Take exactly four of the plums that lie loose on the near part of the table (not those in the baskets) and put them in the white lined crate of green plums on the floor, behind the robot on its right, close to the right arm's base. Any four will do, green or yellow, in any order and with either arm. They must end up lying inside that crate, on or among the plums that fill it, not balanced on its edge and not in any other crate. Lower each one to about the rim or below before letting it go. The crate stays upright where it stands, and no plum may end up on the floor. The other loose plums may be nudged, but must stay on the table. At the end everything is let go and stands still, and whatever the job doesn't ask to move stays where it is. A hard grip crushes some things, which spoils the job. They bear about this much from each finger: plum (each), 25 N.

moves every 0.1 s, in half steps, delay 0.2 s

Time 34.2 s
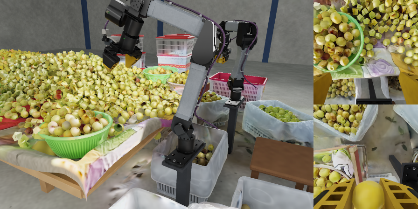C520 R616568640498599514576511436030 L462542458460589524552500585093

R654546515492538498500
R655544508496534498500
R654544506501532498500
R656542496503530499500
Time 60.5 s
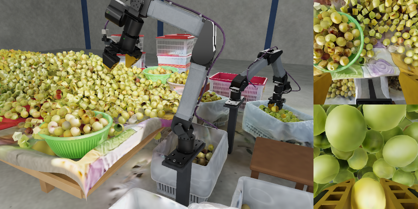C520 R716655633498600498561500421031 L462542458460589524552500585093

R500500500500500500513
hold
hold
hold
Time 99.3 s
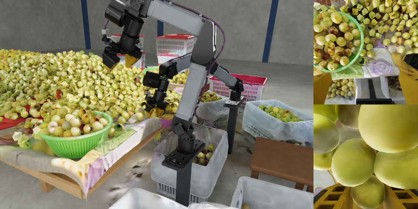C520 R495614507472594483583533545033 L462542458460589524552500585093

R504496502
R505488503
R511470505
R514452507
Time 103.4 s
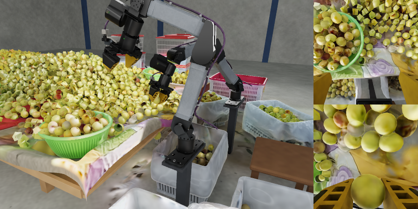C520 R500596511464591479581541542033 L462542458460589524552500585093

R566378666499528502500
R572394666500530500500
R587424662503530495500
R596442662503530488500
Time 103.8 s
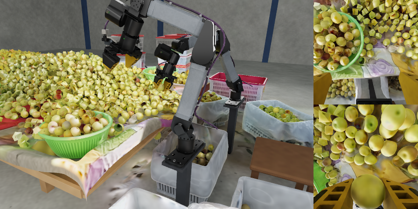C520 R504582532460590483584544531033 L462542458460589524552500585093

R607450658504532486500
R612452656503534488500
R624456651501538487500
R628460646501540487500
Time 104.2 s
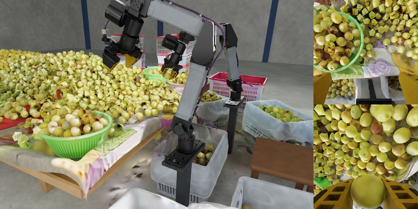C520 R516573561460591492590541513033 L462542458460589524552500585093

R636466639500542485500
R643474633499544484500
R654482625497548483500
R659488618497550483500
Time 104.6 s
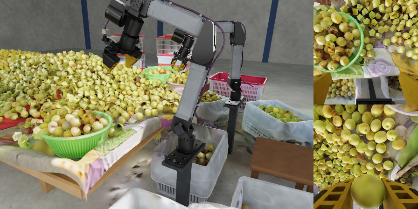C520 R531567586462592502592538490033 L462542458460589524552500585093

R667492607495554482500
R668496598493556481500
R673502588492562483500
R675506580490566484500
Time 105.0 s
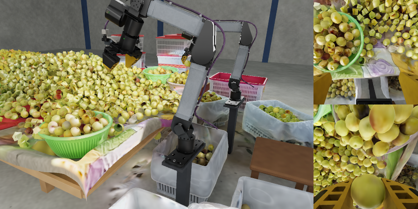C520 R548565606466594511587535465033 L462542458460589524552500585093

R678508568488570483500
R676508562487574485500
R675514551484576488500
R676518540483578490500
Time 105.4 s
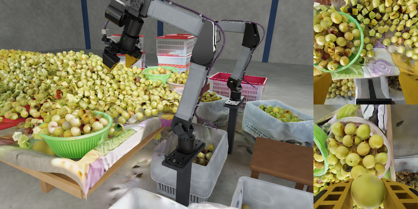C520 R576565628479595521563530428033 L462542458460589524552500585093

R674522529482578492500
R667524521483576494500
R664532513482574496500
R661540509479574497500
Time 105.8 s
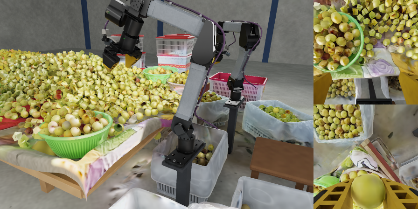C520 R605567641492597525522526406033 L462542458460589524552500585093

R659550504478570501500
R657552500481568502500
R655552495485564504500
R652552492489560504500
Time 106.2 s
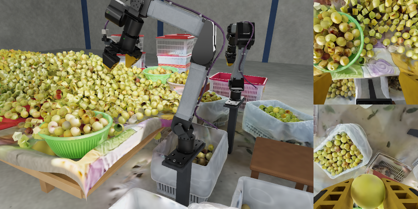C520 R633574645502599516480516403033 L462542458460589524552500585093

R650556482491556505500
R646556476494554504500
R642560469494550504500
R640564464496548505500
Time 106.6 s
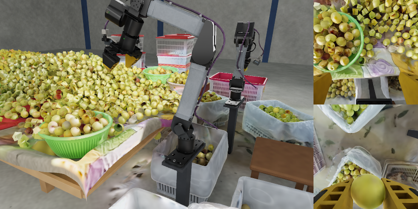C520 R660584643504600509446509416033 L462542458460589524552500585093

R634572459496544503500
R629578455499542502500
R617590453499536502500
R610600454499534502500
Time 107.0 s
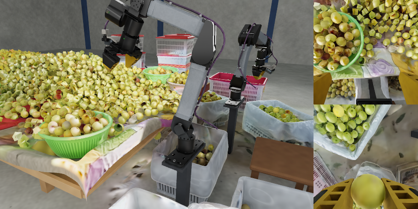C520 R683598636502600504425504434033 L462542458460589524552500585093

R597616457499528502500
R589624460499524502500
R574630469500520500500
R565636475500516500500
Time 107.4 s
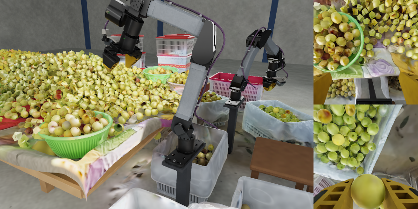C520 R699619628499600501414500450033 L462542458460589524552500585093

R550626483501510498500
R540616490501508498500
R527592495
R521576497
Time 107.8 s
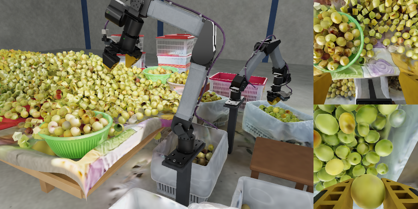C520 R707643624497600500410497456033 L462542458460589524552500585093

R512552497
R509536495
R504516495
R501506494
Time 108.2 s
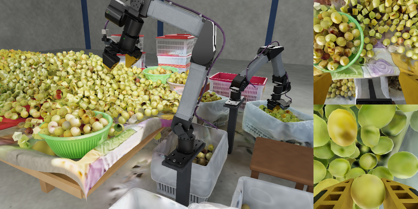C520 R709654625499600501410500457033 L462542458460589524552500585093

R497500492
R493498490
R491500487497502505500
R490500489497502507500
